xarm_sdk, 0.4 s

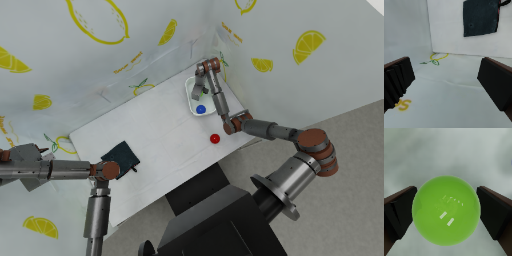R 544 -297 44, 0 -3 -100, -66 75 -2, 61. L 477 426 373, 30 0 -95, -95 -2 -30, 72. Camera 177 -34 1105, 18 -11 -98, -49 -87 0
right.set_servo_cartesian([544.4, -296.6, 44.5, -178.6, -0.9, -138.8])
right.set_gripper_position(722)
left.set_servo_cartesian([477.3, 425.9, 372.8, -162.6, -0.1, -88.9])
left.set_gripper_position(850)

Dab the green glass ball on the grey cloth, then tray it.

right.set_servo_cartesian([542.6, -296.4, 32.6, -178.6, -1.0, -138.9])
right.set_gripper_position(649)
left.set_servo_cartesian([477.3, 425.9, 372.8, -162.5, -0.1, -88.8])
